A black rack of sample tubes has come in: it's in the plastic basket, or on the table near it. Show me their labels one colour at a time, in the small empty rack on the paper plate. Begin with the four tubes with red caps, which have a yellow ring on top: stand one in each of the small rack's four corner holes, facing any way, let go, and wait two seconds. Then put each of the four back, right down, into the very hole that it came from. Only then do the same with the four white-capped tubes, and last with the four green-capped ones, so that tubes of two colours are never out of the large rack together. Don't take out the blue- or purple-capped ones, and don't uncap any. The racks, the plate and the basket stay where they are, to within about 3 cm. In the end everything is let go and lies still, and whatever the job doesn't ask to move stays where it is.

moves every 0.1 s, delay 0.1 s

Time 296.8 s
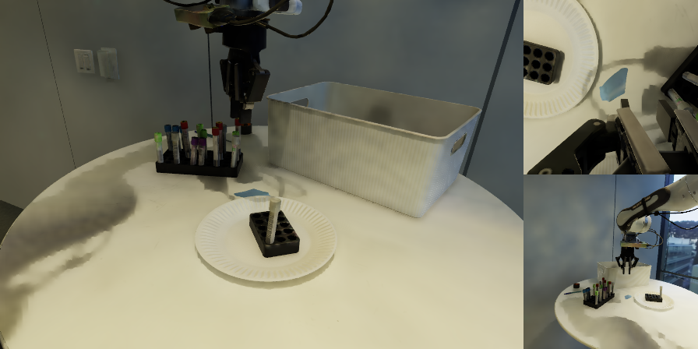C526 R488545406495600497449500586031e428461307

R510502459501501501500
R513504454501501501500
R511502464
R512502462502501500500
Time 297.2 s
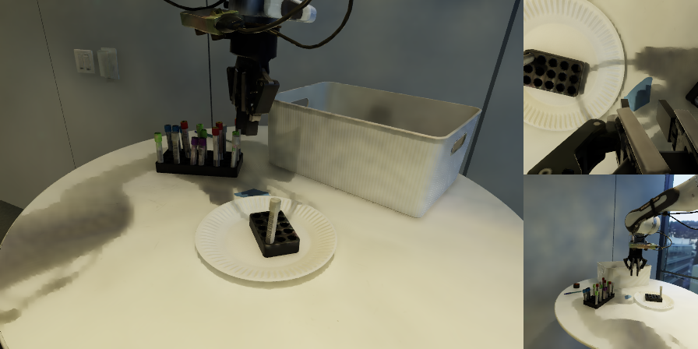C526 R491547395492600497452499588031e426460301

R512502460501501500500
R515503454
R513501463501500499500
R513501461501500499500
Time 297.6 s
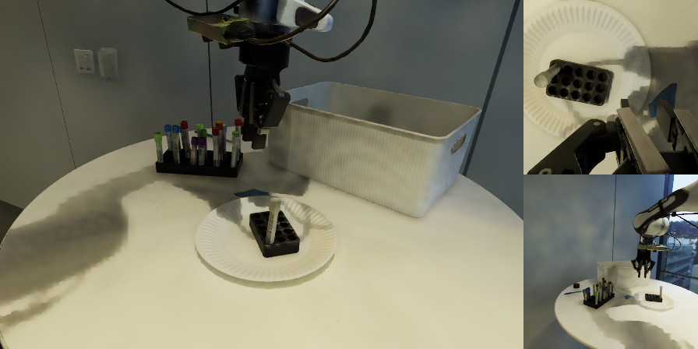C526 R495549383490599498455497589031e424460295

R513502459500501499500
R515503455
R512502463
R511502465501500498500
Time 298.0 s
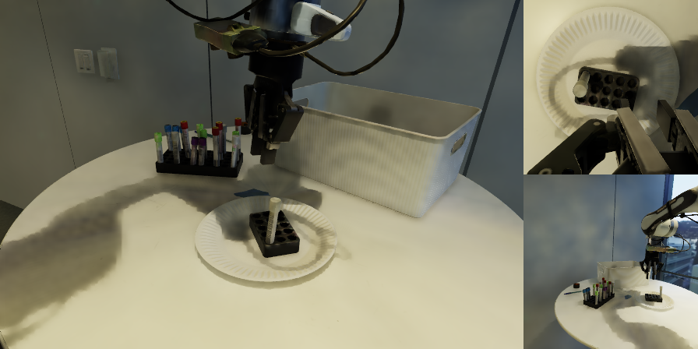C526 R498551372489599498457497590031e423460290

R510502469
R510503471
R510503473500500498500
R509502477
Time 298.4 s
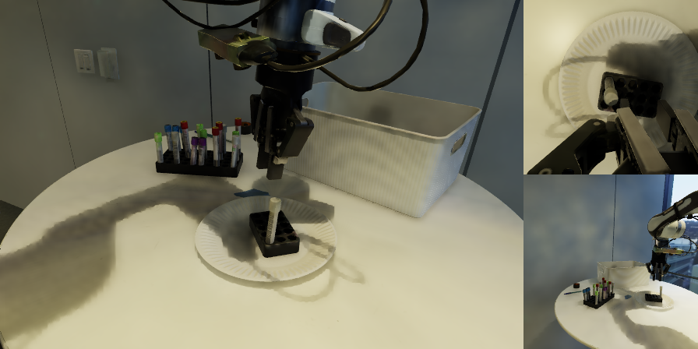C526 R500552364488599498458497591031e421460287

R508500483
R507501488500498497500
R506503491501498497500
R506505492501498497500
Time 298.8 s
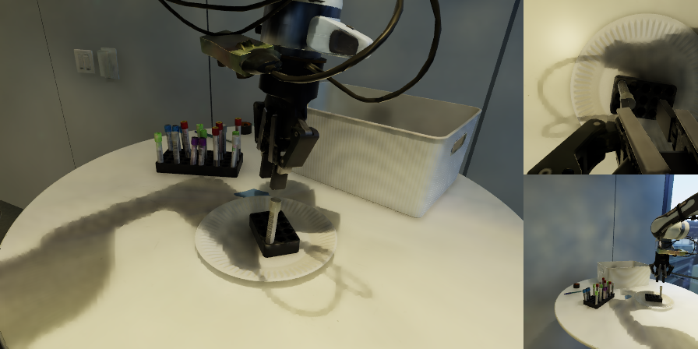C526 R501554361489599498459497591031e420461285

R506506491
R506506491
R506504491
R506501493
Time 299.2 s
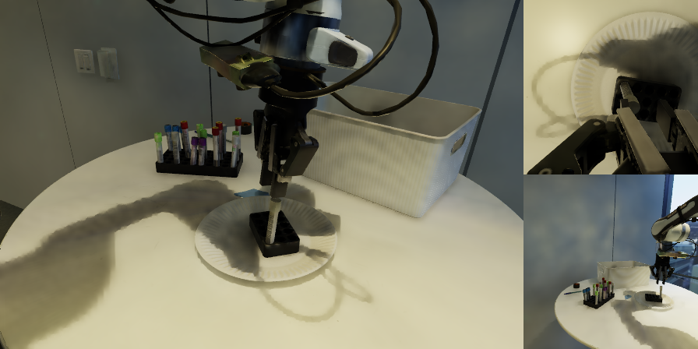C526 R501556361489599498459497591031e420461285

R506498493
R506497494
R506496494
R506496494
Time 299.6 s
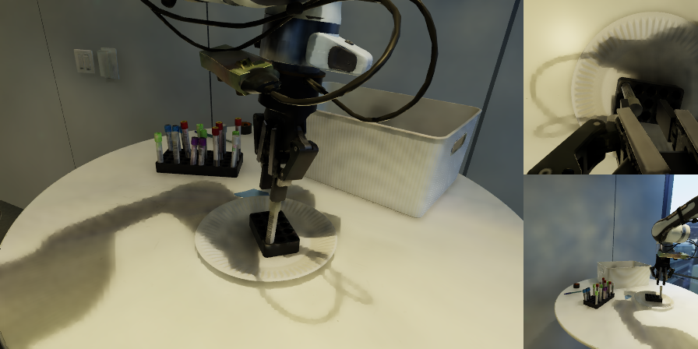C526 R501557360489599498459497591031e420461285

R504496495
R502497497
R501499498
hold
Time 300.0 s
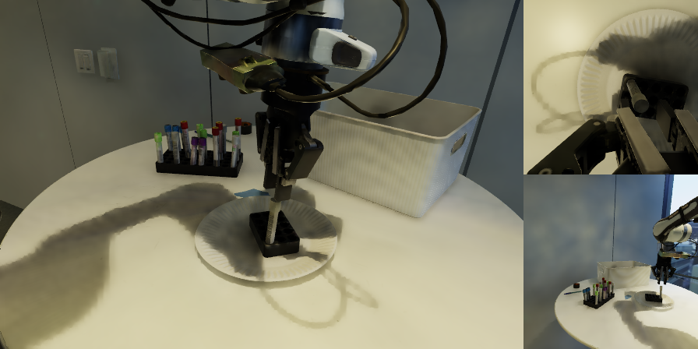C526 R502556359491600499458497591031e419461284

hold
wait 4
R501505502
R501509502
R500515502
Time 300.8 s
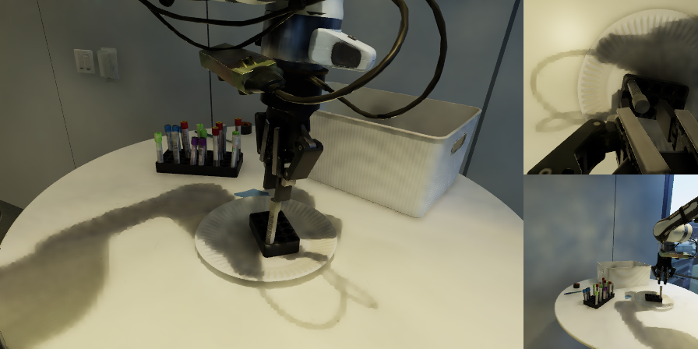C526 R502557359491600499457497590031e419461284

R500520502
R500521502
R501520501
R501514501
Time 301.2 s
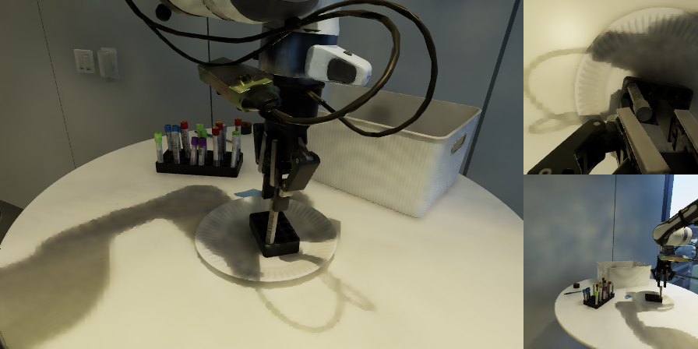C526 R502562359492600499457497590031e420461284

R502508501
R502504502
R502502502
R502502502
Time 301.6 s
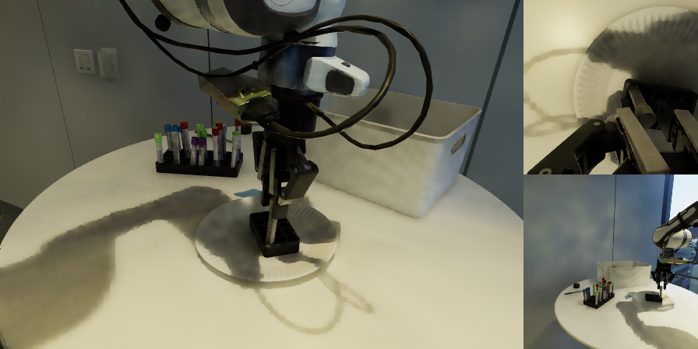C526 R502563359491600499457497590031e420461285

R502502502
R502502502499500501470
R502501502499500501470
R502500502499501501473
R502498502500501500483
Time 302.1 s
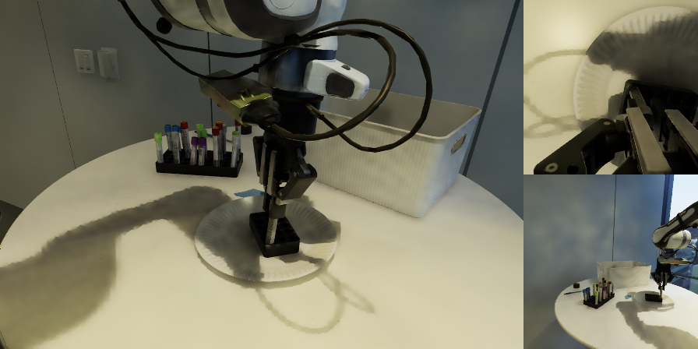C526 R502564359491600498457498590017e421461286

R501499502500501500484
R500499501500500501484
hold
hold
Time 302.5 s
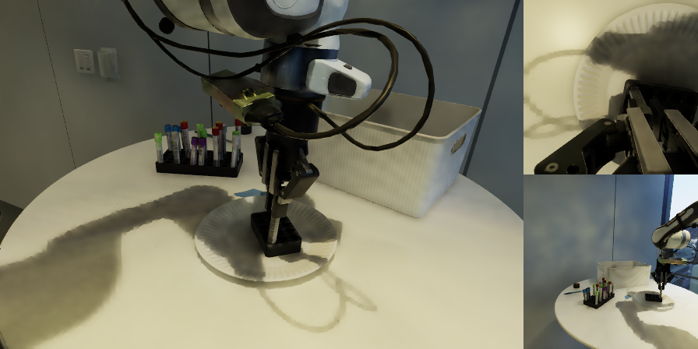C526 R503564359491600498457498590017e421461286

R498499500
R497499500
R494493499
R490488498499500502490
R491484498
R492481499
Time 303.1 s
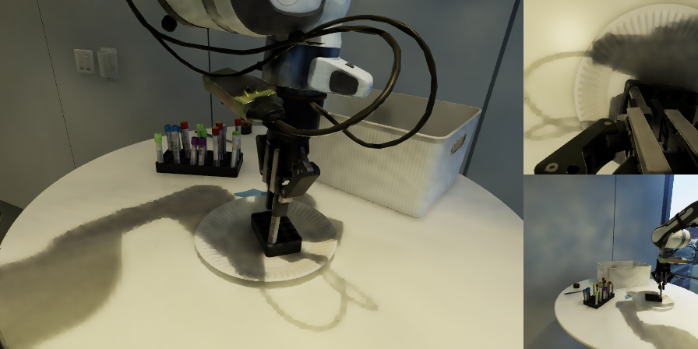C526 R502563359490599497458498591016e421461286

R493477500
R494474501
R489472507500498500490
R483470514501496500490
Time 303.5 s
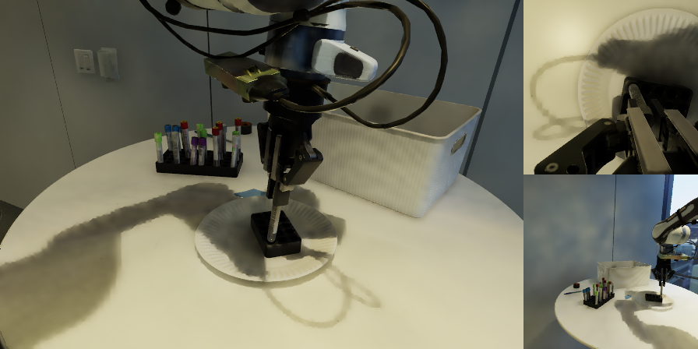C526 R503557359489599497457498591016e421461286

R475471524501493500490
R470473530501491500490
R471477529501491499490
R470480531501490499490
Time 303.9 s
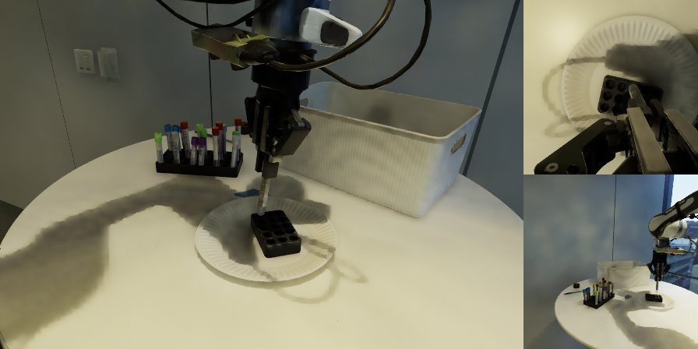C526 R498551366490599498452497587016e420461285

R470482531501489499490
R469482532501488499490
R469483533501486499490
R469484535501485499490
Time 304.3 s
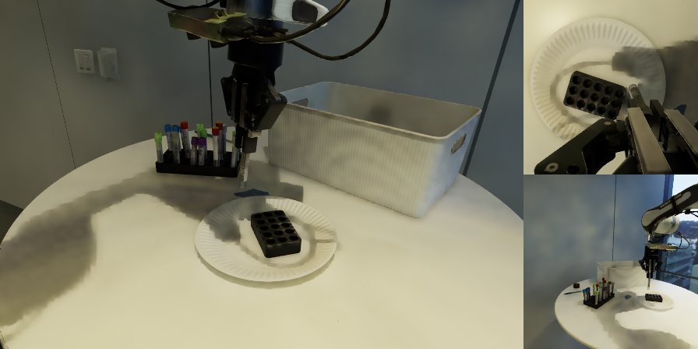C526 R490546376491600498442496581016e420461286

R470485534501485499490
R471487535500485499490
R471488536500484499490
R473489536500484498490
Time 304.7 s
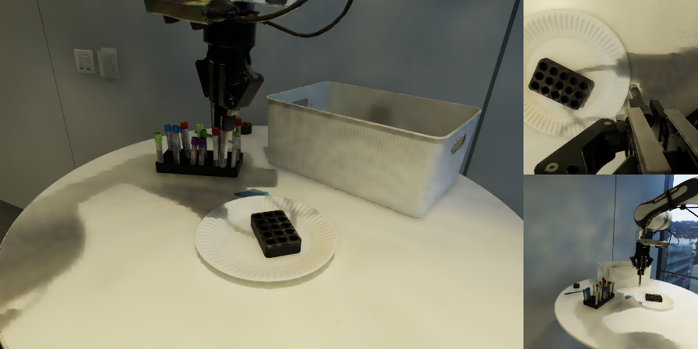C526 R480541389493600499429495570016e421460288

R472489537500484498490
R472489538500484498490
R472489537500484499490
R472490538500483499490
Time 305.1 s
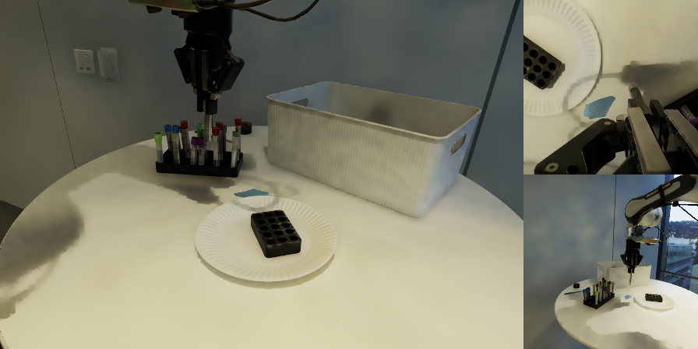C526 R472538400495600500418496558016e422460293

R472491538499483498490
R473491538499484498490
R472493539499484498490
R472495539499484498490
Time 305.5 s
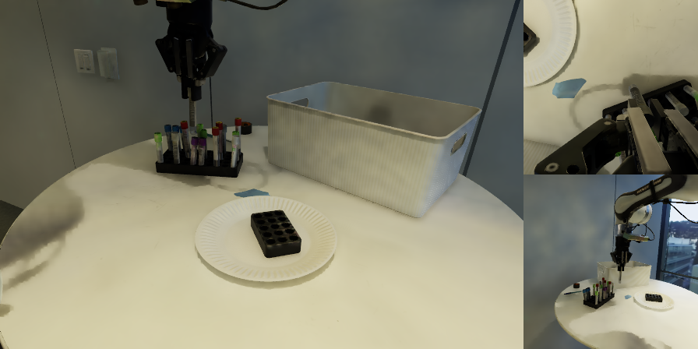C526 R464535411497600500410497543016e423460299

R473496538499484498490
R472500539499485499490
R472503540499485499490
R472505539499486499490
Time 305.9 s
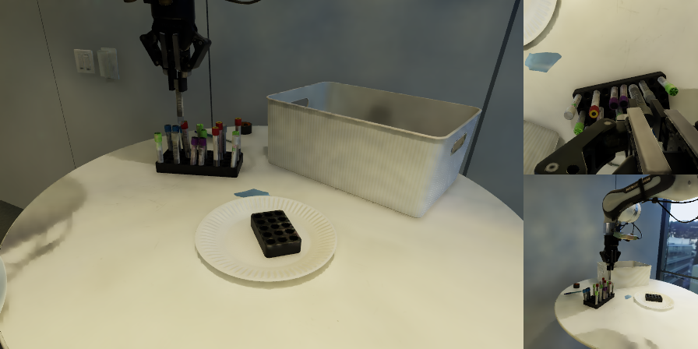C526 R455535423499600500404499529016e424460307

R474512538499487499490
R475519538499488499490
R477523537500489499490
R483529531501491499490
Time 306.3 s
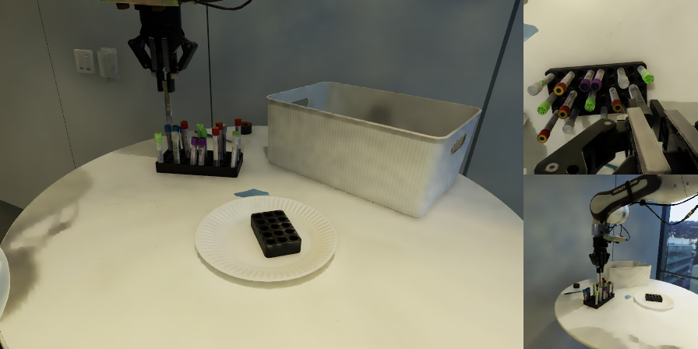C526 R448539431499600499402499518016e424462315

R488530523501494499490
R493528516501496499490
R495523511501497499490
R495519508502498499490
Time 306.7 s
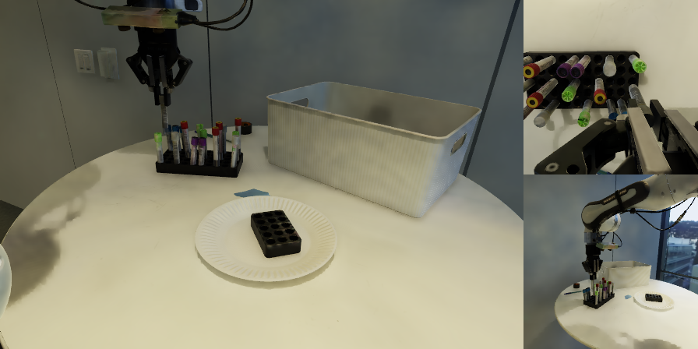C526 R445549438499600498401499512016e425463322

R495513505502498499490
R496511503
R496510501
R497511500
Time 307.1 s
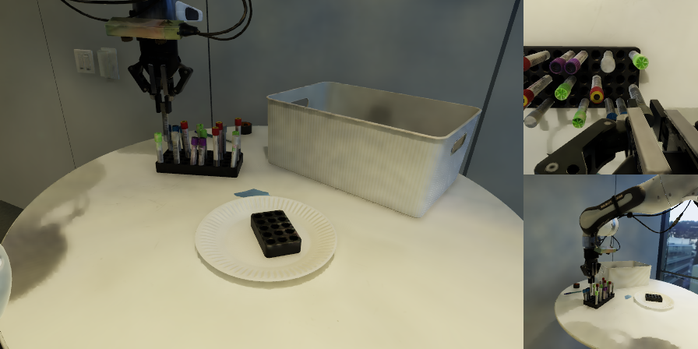C526 R445552440499600498401499511016e425464324

R497512499
R497513499
R497512499
R497509499
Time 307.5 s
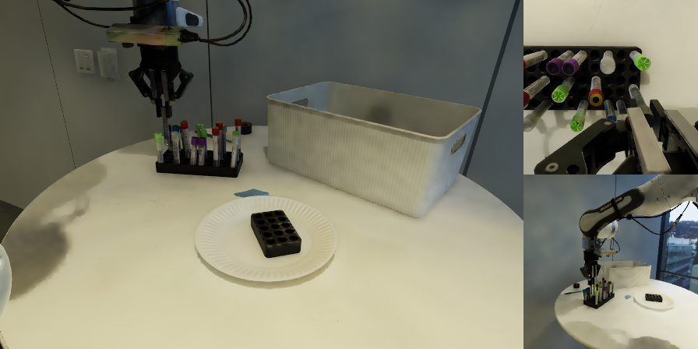C526 R444554440499600498401499511016e425464325

R497506499
R497503499
R497502499
R497501498
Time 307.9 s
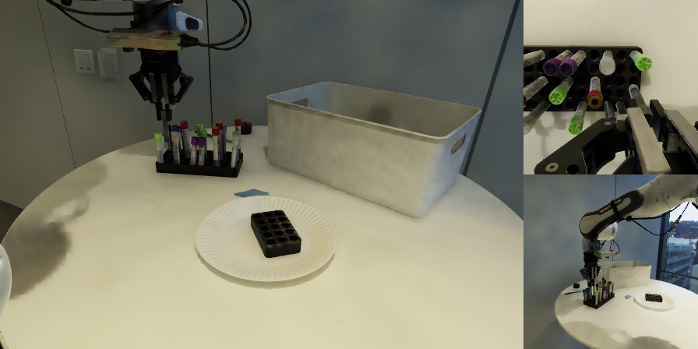C526 R444556440499600499401499510016e425464325

R498500497
R500499496
R501497496
R502497497
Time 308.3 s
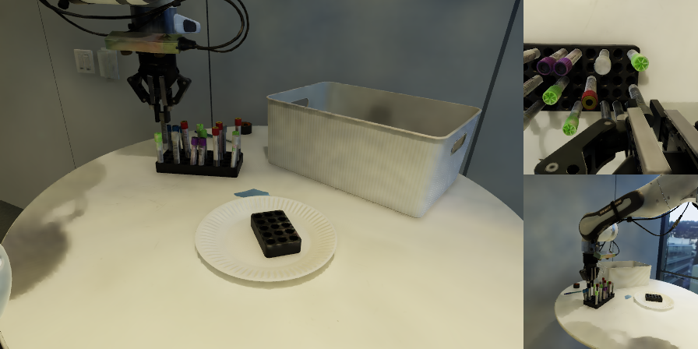C526 R443557440499600499400499510016e425464325

R502497498
R502499499
hold
hold
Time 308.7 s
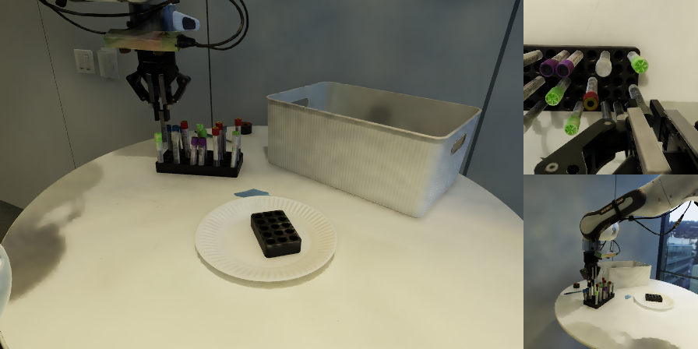C526 R443556440500600500400500509016e425464324

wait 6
R500503500
R500506499
R499508498
R499510499
R499511499
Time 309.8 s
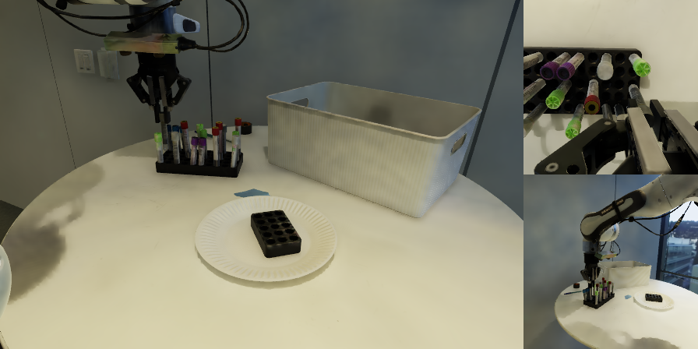C526 R444557439500600500400500510016e425464324

R500510500
R500507500
R500504501
R500503502
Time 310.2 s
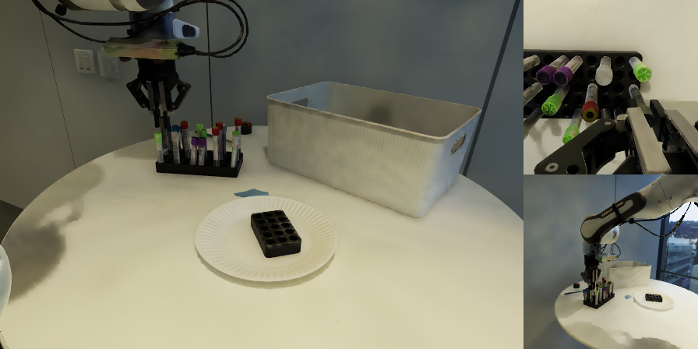C526 R443560438500600499400500509016e425464324

R500502502
R501502502
R501502502
R500502501
hold
R500503501
R500506501
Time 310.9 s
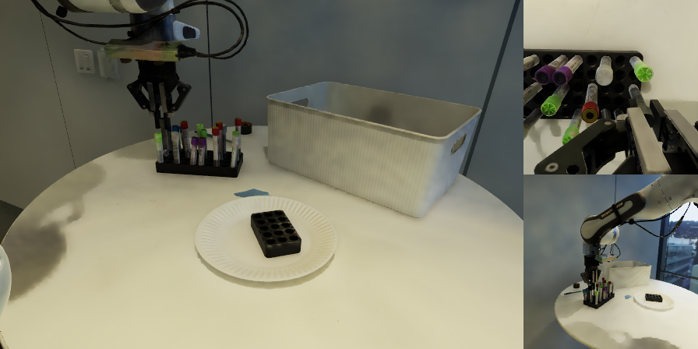C526 R443560439500600500400500510016e425464324

R500506500
R500508500
R500508499
R500507499
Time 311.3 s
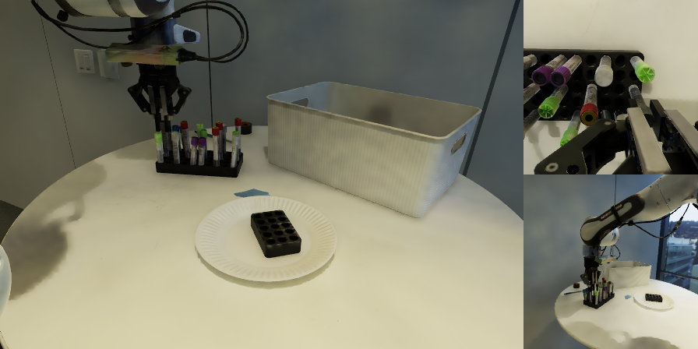C526 R443562439500600500400500510016e425464325

R500506499
R500505499
R500503499
hold
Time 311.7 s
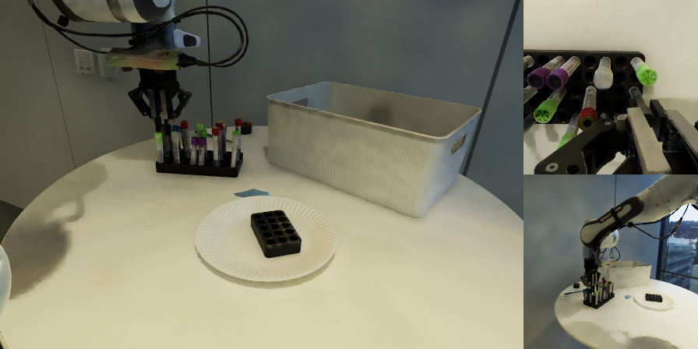C526 R443564439500600500400500510016e425464325

hold
hold
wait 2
R500500500500500500515
R500500500500500500515
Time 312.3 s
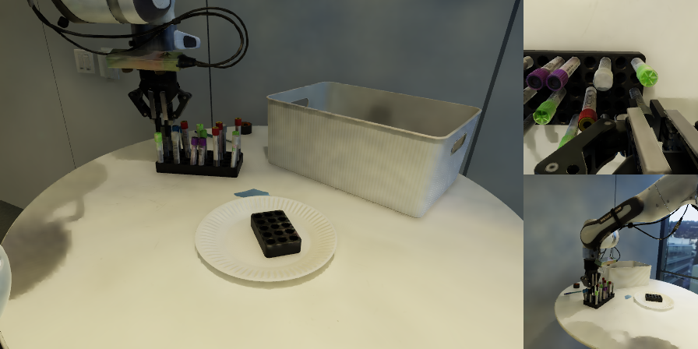C526 R443564439500600500400500510016e425465325

R500500500500500500515
R500500500500500500506
hold
hold
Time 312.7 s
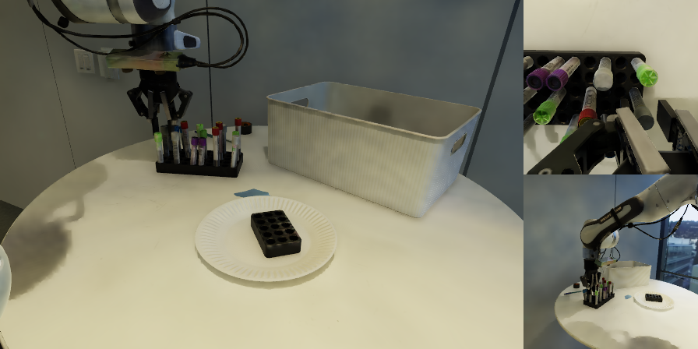C526 R443564439500600500400500510031e425464325

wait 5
R500493498
R500487497498500500500
R500479497
R500472497
R502463496498501500500
R505458495498503500500
R519458494498509500500
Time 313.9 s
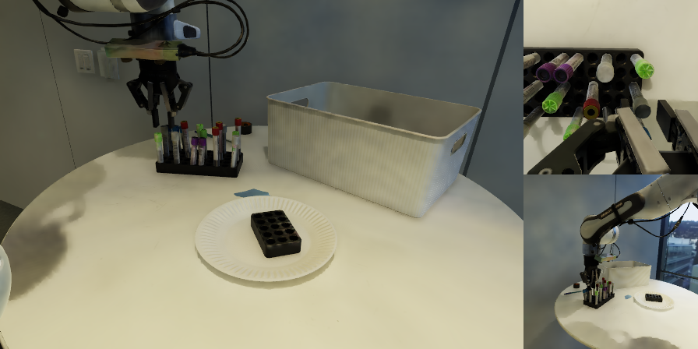C526 R444557439500600500401500511031e425464324

R531460492498514500500
R541471492498519501500
R545480492498522501500
R544491494498523501500
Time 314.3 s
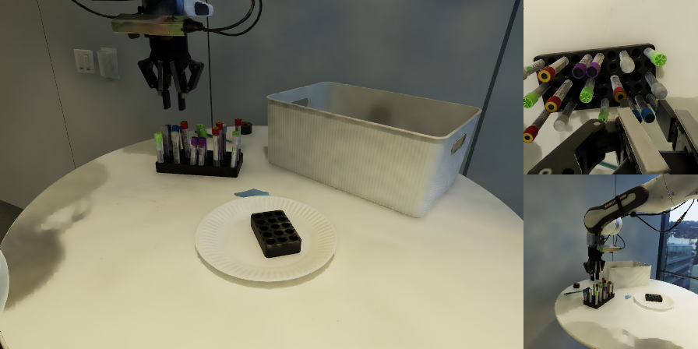C526 R453549438501600500403501525031e426464322

R541497495499524501500
R538501497499524501500
R538504499499524501500
R541506501499524501500
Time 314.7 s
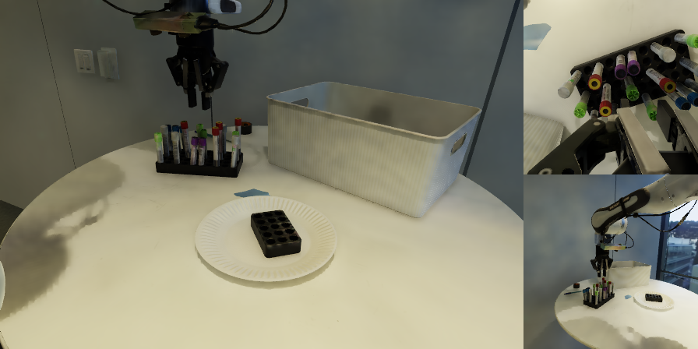C526 R466548435501600500412501548031e428464322

R541507503499523502500
R531506505500517502500
R525508506500513502500
R519510507500510502500
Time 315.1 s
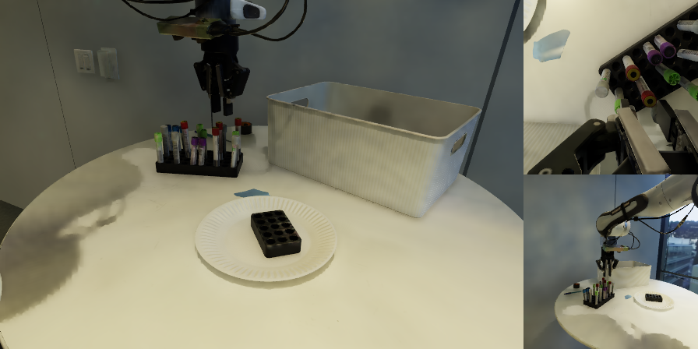C526 R478550434502600499424502565031e431465324

R516510507500509502500
R514509507501508502500
R510507507501506502500
R506507507501504502500
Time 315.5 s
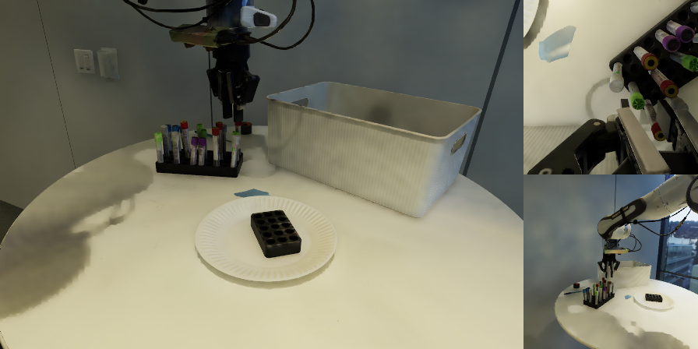C526 R483553433502600499430502571031e432466326

R502507507501502502500
R500508506
R499509505
R499510504
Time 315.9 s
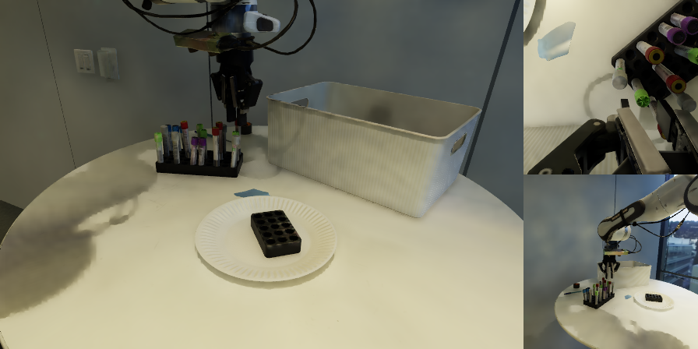C526 R484556434502600499432502573031e433466328

R499509503
R498507503
R498504502500501503500
R498503502500501503500
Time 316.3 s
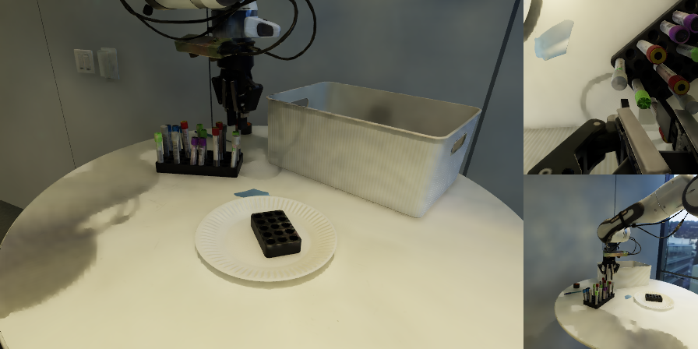C526 R485557435502600499432502573031e433467328

R498502502501501503500
R498501502
R498501502
R499500502
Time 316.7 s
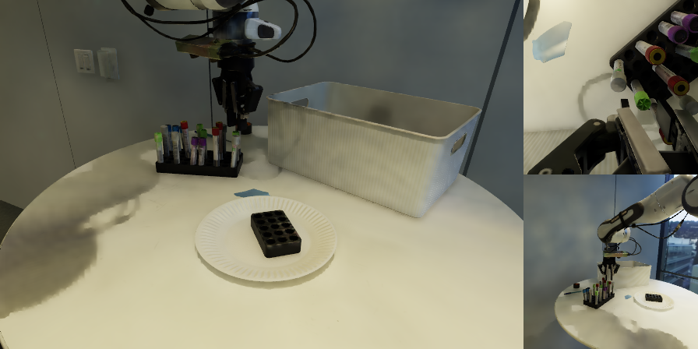C526 R484558435501600500433501574031e433467328

R499500502
R499500502
hold
hold
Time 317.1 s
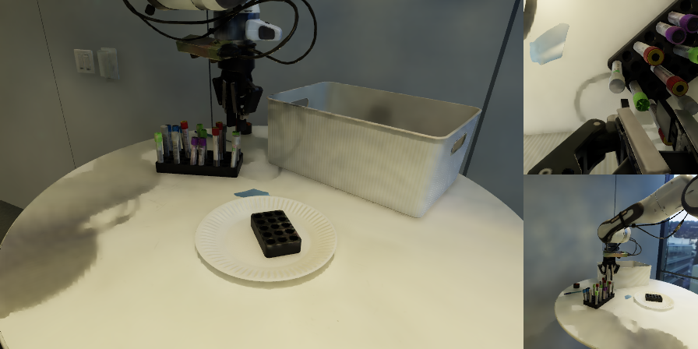C526 R484558435500600500433500574031e433467329

hold
hold
hold
hold
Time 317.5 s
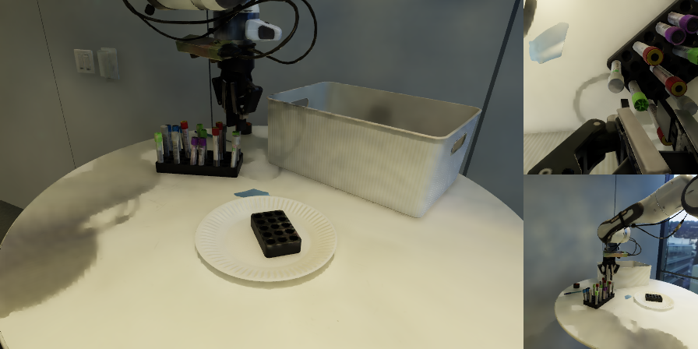C526 R484558435500600500432500573031e433467329

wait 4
R500503500
R500505500
R500508500
R500510500
R500510500
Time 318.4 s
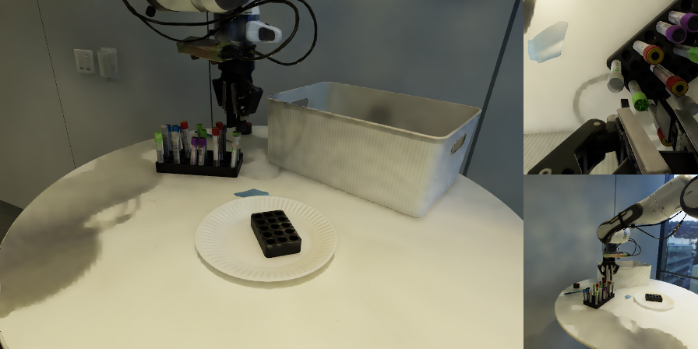C526 R484559435500600500432500573031e434467330

R499510500
R499511499
R499510498
R498510497
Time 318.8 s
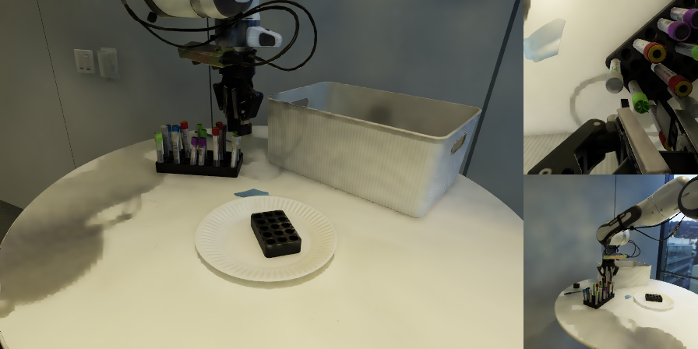C526 R485562436500600500432500573031e434468331

R498511497
R498509496
R498507496
R498504496
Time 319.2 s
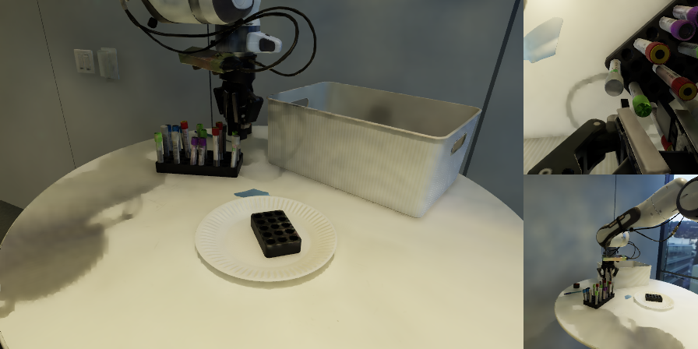C526 R485564436500600499432500573031e434468331

R498503496
R498502496
R498502496
R498500496
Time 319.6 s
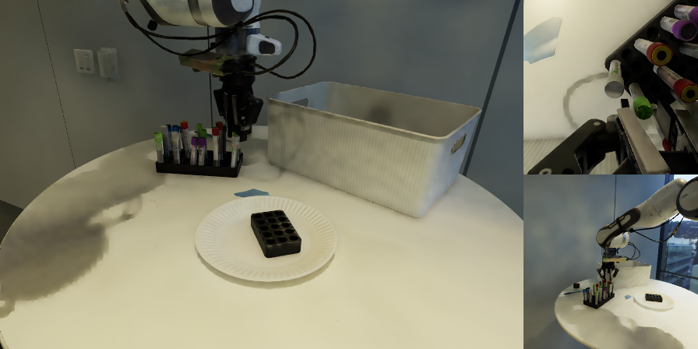C526 R485565436500600500432500573031e434468331

R498498497
R498497497
R499496498
R499497498
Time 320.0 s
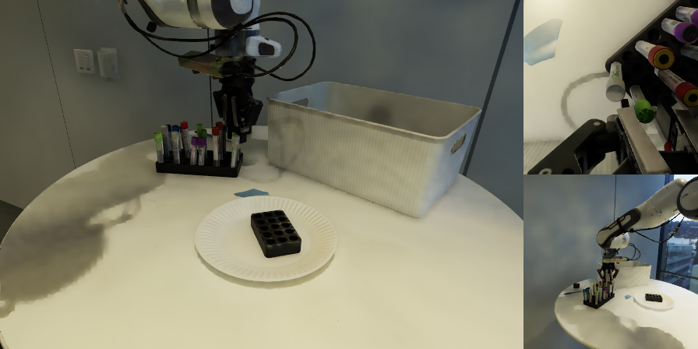C526 R484565436500600500432500573031e434468331

hold
hold
hold
hold
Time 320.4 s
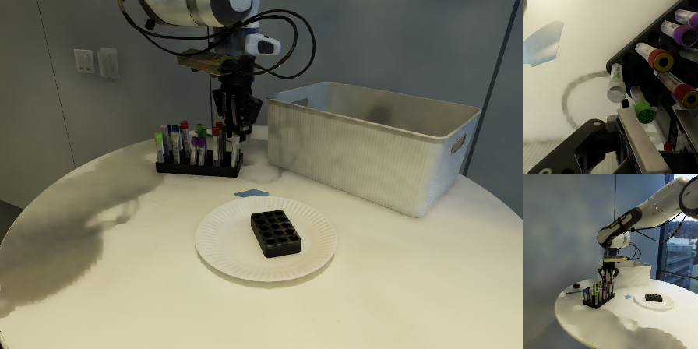C526 R484564435500600500432500573031e434468330

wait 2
R500501501500500500470
R500501501500500500470
R500501501500500500473
R500501501500500500483
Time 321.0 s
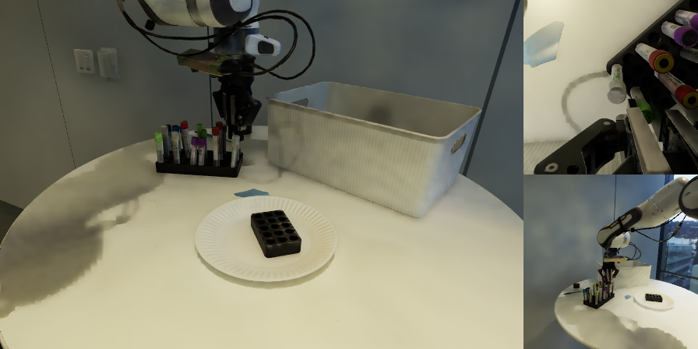C526 R484565435500600500432500573016e434468330

R500501501500500500485
R500501501499500500485
R500501501499500500485
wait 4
R499496499
R497492497498500501490
R497487497
R498483498
R499478498
